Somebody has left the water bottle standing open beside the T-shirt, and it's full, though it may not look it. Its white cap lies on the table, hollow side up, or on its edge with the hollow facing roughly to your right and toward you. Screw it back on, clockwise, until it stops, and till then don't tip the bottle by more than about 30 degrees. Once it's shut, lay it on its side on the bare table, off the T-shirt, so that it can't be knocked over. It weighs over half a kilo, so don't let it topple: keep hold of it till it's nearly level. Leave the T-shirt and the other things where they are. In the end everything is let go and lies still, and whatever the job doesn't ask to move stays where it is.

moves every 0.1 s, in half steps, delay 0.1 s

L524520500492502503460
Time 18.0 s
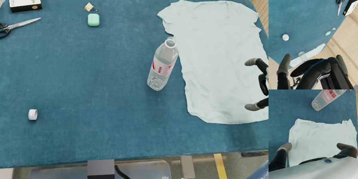C560 R590635335458581540496454589100e616564264 L392626324564554554475448582098e379560245

L546538502486504505460
L550538503486506503472
L550538501486504503492
L556544501484504504500
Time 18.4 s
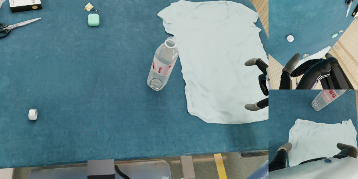C560 R590635335458581540496454589100e616564264 L399632324563561548479454586051e379561247

L562544502484504503500
L560542502484504503500
L562544502484504503500
L562546502484504503500
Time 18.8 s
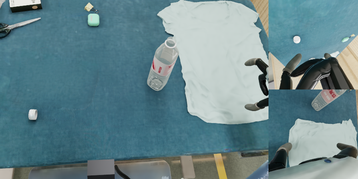C560 R590635335458581540496454589100e616564264 L412641324561570537484465592049e380565251

L564544502484504503500
L564542502484504503500
L560540504484504501500
L560542504484506503500
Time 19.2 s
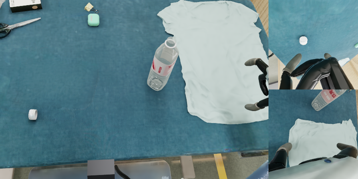C560 R590635335458581540496454589100e616564264 L423651324559576527488475596049e381572256

L558542503484506504500
L552536503486504501500
L542532504486502501500
L534530503486504503500
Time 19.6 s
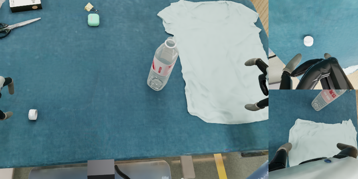C560 R590635335458581540496454589100e616564264 L432658325557581517491485599049e384577263

L532524501488504503500
L524520500492502501500
L516510501
L508510503494502501500
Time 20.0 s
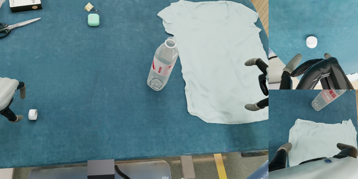C560 R590635335458581540496454589100e616564264 L437663325556582511493492599048e386579268

L506512503492502503500
L508512503492502503500
L508512503494502503500
L510512501494504501500
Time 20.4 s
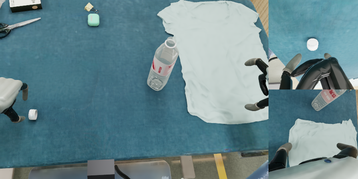C560 R590635335458581540496454589100e616564264 L438665325554584506494497600048e388579271

L510514501492502501500
L504508502
L504502502
hold
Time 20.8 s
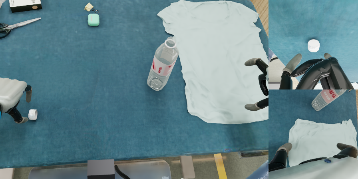C560 R590635335458581540496454589100e616564264 L439667325553585502495500600048e389579273

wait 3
L504514502
L506524501
L508520499
L508518497
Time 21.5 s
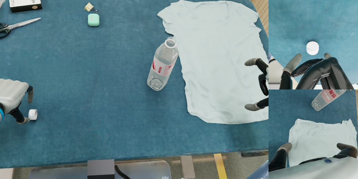C560 R590635335458581540496454589100e616564264 L439669326553585503495500600048e390581273

L506520497
L507520495
L507516495
L504510496
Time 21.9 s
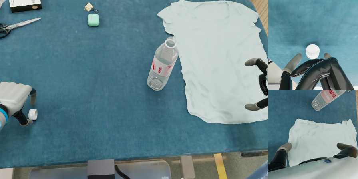C560 R590635335458581540496454589100e616564264 L441673325553585503495500600048e391585273

L504510496
L502514496
L504516496
L502510496500502500460
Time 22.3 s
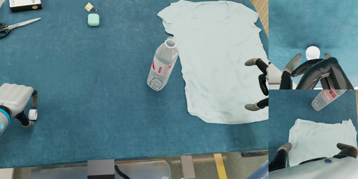C560 R590635335458581540496454589100e616564264 L441675325553585503495500600048e392586273

L502504496500502500460
L500502496500500500478
L500502498500500500478
L500502498500500500478
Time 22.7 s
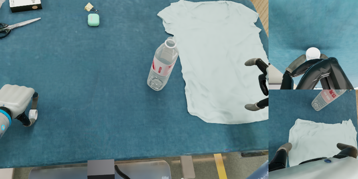C560 R590635335458581540496454589100e616564264 L441676325553585503496500600028e392587273

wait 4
L502482500504506504490
L506464501509510509490
L513450511519518514490
L519448514524522518490
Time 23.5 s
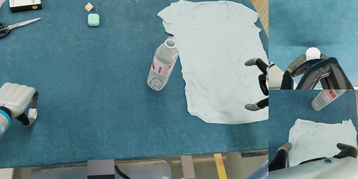C560 R590635335458581540496454589100e616564264 L442672325549587503501495600028e392586273

L529446517526524521490
L536446519524524518490
L544448522525526516490
L546448524524526518490
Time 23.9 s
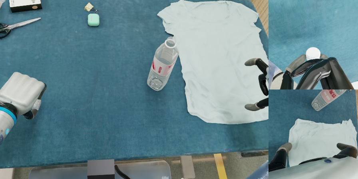C560 R590635335458581540496454589100e616564264 L447662328537592511520480596028e393586276

L554448527524524518490
L558446529524524518490
L562448530524526518490
L564448530525526516490
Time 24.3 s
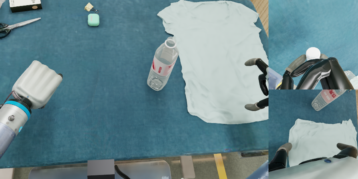C560 R590635335458581540496454589100e616564264 L457652333525594521540470586028e398587281

L567450530525526516490
L567450534526524519490
L571450537526526519490
L571450535524526518490
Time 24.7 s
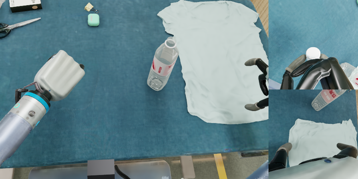C560 R590635335458581540496454589100e616564264 L470643339517593533559463572028e404586289

L569454533524524518490
L565458532523522516490
L546472522515516511490
L546470522517516512490
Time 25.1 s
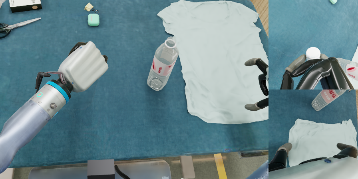C560 R590635335458581540496454589100e616564264 L483635345512588546575462554028e411582297

L552466529521520516490
L544470522515516511490
L544470522517516514490
L554468529521520516490
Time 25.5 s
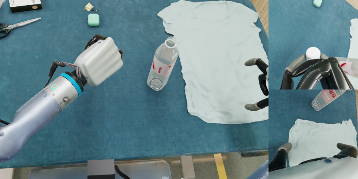C560 R590635335458581540496454589100e616564264 L491630350509584554584465541028e416577301

L542472522515516511490
L542474520517518512490
L552470525523522516490
L560468526526526521490
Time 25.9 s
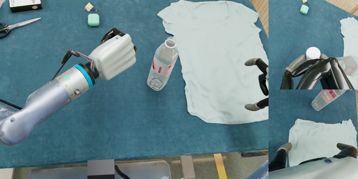C560 R590635335458581540496454589100e616564264 L501625354508577563592470524028e421572304

L556470521524524520490
L533480513515516513490
L529482511515516511490
L531484513519518514490
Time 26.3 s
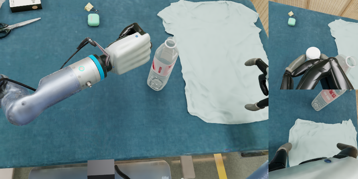C560 R590635335458581540496454589100e616564264 L508622357509570571597478510028e426567307

L531482511517516514490
L525486508515514511490
L521488508515514511490
L518490506513514511490
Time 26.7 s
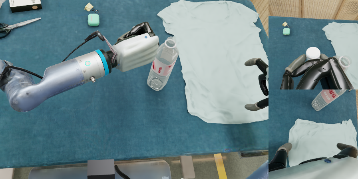C560 R590635335458581540496454589100e616564264 L513620359511563577599486498028e429564308

L518490506511512509490
L512490505508508505490
L512492503511510507490
L514492503515514511490
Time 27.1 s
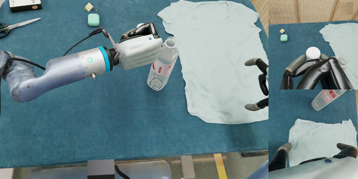C560 R590635335458581540496454589100e616564264 L516619360513559580599492490027e431561309

L516492501517516514490
L512492501511510509490
L506494501504504502490
L502496500
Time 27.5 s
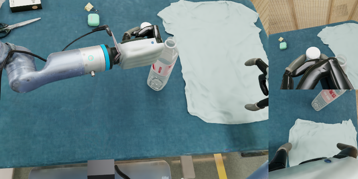C560 R590635335458581540496454589100e616564264 L518618360515554583598500482027e432560309

L502494500
L502494500
L502496500
L502496500
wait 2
L528494497
L555492495502500500490
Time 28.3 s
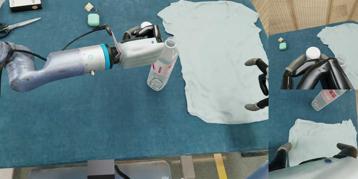C560 R590635335458581540496454589100e616564264 L519618361515553583598500482027e433560309

L567500490
L561508492
L537508495
L531512495
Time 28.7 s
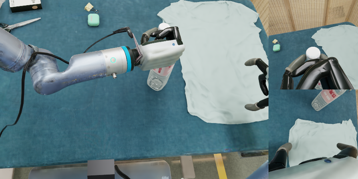C560 R590635335458581540496454589100e616564264 L531617359516552584598500481027e440562310

L530516499502500502490
L527514494
L518516496
L512518499
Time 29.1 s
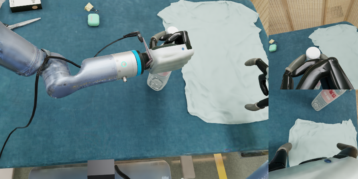C560 R590635335458581540496454589100e616564264 L535619359516551584598501481027e444564310

L510518497
L506516499
L502514498
L500514500
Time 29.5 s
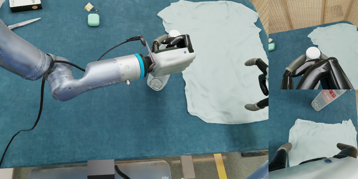C560 R590635335458581540496454589100e616564264 L537622359516552584598501481027e446567309

L498516500
L498516500
L498518498
L498512498
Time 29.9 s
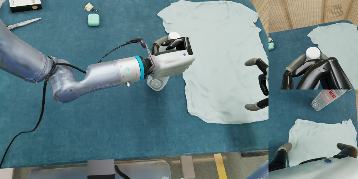C560 R590635335458581540496454589100e616564264 L537624359516552584598501481027e446569309

L498506500
hold
L498504500
L498504500
L498504500
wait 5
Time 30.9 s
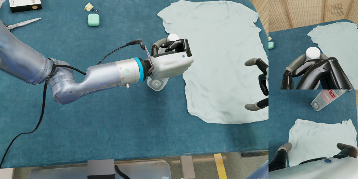C560 R590635335458581540496454589100e616564264 L537625359516552584598501481027e446569309

L500498500500500500528
L500496500500500500528
L496480482500500500522
L493462463500500500508
R500500500500500500460 L479468472483496488505
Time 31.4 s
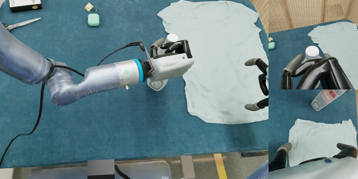C560 R590635335458581540496454589100e616564264 L536622354516551584598502481045e444567309

R500500500500500500460 L465484491470490481500
R500498500500498500469 L458496498468488481508
R500494500500496498490 L460498498468490481508
R498480502501486492495 L462500500468490481510
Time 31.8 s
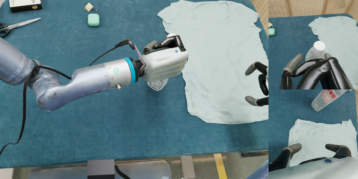C560 R590635335458582540495454589048e616562265 L529621352519568571598485488049e437565309

R494470503499478490500 L466500503468490481508
R491466507499474488500 L469504505468490479510
R487466509499474486500 L469506507468490479508
R483468510501474486500 L471510507468490481510
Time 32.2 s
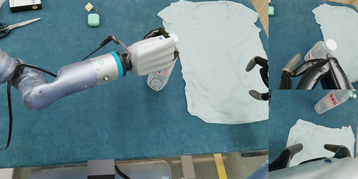C560 R589629336458584534480455587048e616555267 L523622353524579557596471499056e431565308

R479468512501474488500 L473510510468490481508
R475472514499474488500 L477514510468490481510
R472472516499474486500 L477516514467490483508
R470472517499474486500 L480518516468490481510
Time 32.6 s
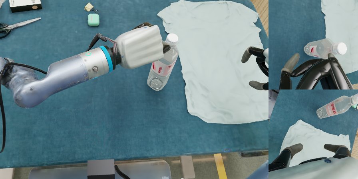C560 R583622339460588526458458580048e614546272 L518626354534587535589459516065e425566307

R468474519499474488500 L480518518470490481509
R466476521499474488500 L485522515468492481510
R464478523499474486500 L487522515467492483508
R462478525501474486500 L488522517469490483510
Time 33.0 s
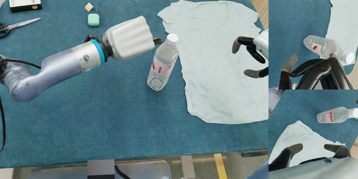C560 R577617343463591519443462573048e611540276 L515630357544588518583453531072e423568306

R460480524501472488500 L490524517468490481508
R458482524499474488500 L493526515468490481510
R456482524501474486500 L492524517467492483508
R456484524501474486500 L497524516467492483510
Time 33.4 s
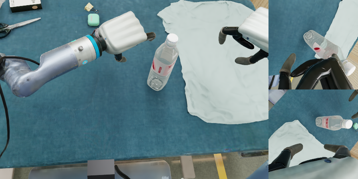C560 R569614347468594513428467561048e607535282 L513635360555583500573451548081e422571305

R455486526501474488500 L496524518469490483508
R455488526501474488500 L499524514468490481510
R454492524501474488500 L501524516468492481508
R454496522499472486500 L503524516467492483507
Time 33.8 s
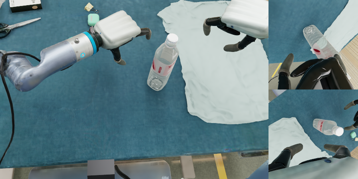C560 R559611353475597507414474545048e601532288 L512640364569571483561456566090e424574305

R454496522499472486500 L505524513469492483505
R456500520501474488500 L507522509467492483505
R456504518501474488500 L507522509467492483500
R459506514499474488500 L509522509467492483500
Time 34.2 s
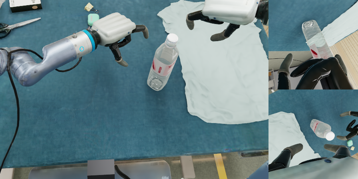C560 R550610357483598503406483528048e596533295 L513644366579555473551467579092e427578305

R459506514499474488500 L511522507467492483500
R461510512499474488500 L514518503469492485500
R463512511501474488500 L516516503469492485500
R478510504501482494500 L510510501481496490500
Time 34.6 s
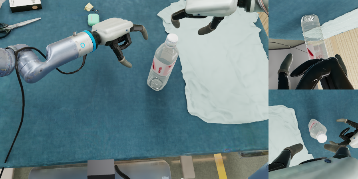C560 R543612360491600501401491511048e590536302 L515647368587536467541481589092e431580305

R482512500499484494500 L508508499485498493500
R484514501499484492500 L512506499481496488500
R480512500499484494500 L512508501481496490500
R490508499498490496500 L508506497488498495500
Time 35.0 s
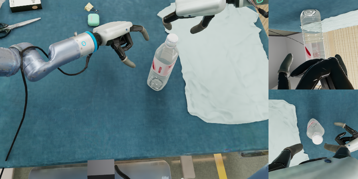C560 R540613361495600501400495502048e587539306 L517649368590526466538488592092e433582305

R492508499500492496500 L506502499492498497500
R492510499500490496500 L508500499487496493500
R490512499499488494500 L510500499485496491500
R488512497499488494500 L510502497487498493500
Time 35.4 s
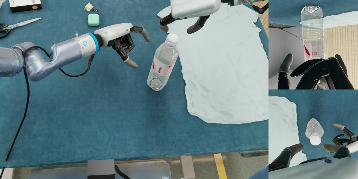C560 R538615361498600500400498495048e584542309 L518649367592519466535495593092e435583305

R488510497498490496500 L508504497488498495500
R494508497 L506502499494498497500
R498504498
hold
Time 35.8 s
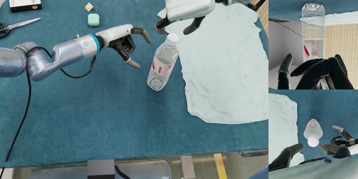C560 R536617361500600500401500490048e581545311 L519650367593514466534500594092e436583305

hold
hold
L523500492
L540500486
L536498485
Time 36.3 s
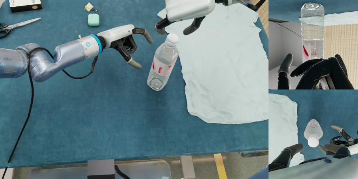C560 R536617361500600500401500490048e581545311 L523650366593514467534499594092e437583305

L527498488
L527500490
L529498489
L523498492
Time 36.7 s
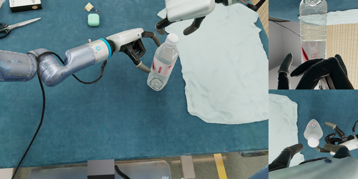C560 R536617361500600500401500490048e581545311 L528650364593514467534500594092e439584305

L514498495
L513500495
L513500495
L515500493
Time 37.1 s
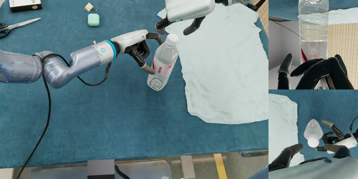C560 R536617361500600500401500490048e581545311 L531650363593514467534500594092e440585304

L517500494
L516500496
L510498497500500500460
L502498500500500500460
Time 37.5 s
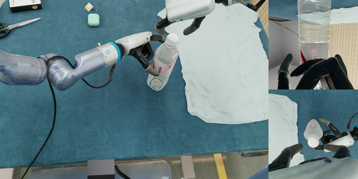C560 R536617361500600500401500490048e581545311 L533650362593514466534500594085e441585304

L500498502500500500460
L498500502500500500460
L498500502500500500460
L498500502500500500460
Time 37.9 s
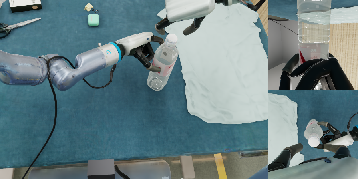C560 R536617361500600500401500490048e581545311 L534650361593513466534500594058e442585304

hold
hold
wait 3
R498510500
R498520498
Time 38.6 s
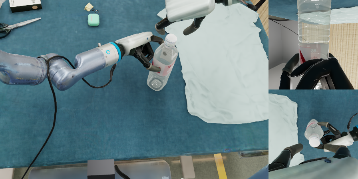C560 R536617361500600500401500490048e581545311 L533650362593513466534500594058e442585304

R496528498
R498526498
R498516500
R500514500
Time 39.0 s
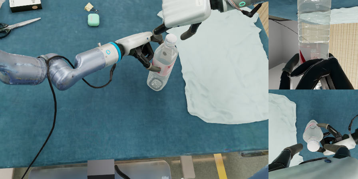C560 R536621360500600499401500490048e581547311 L533650362593513466534500594058e442585304

R498514500
R500514500
R500506502500500500460
R502502502502500500460
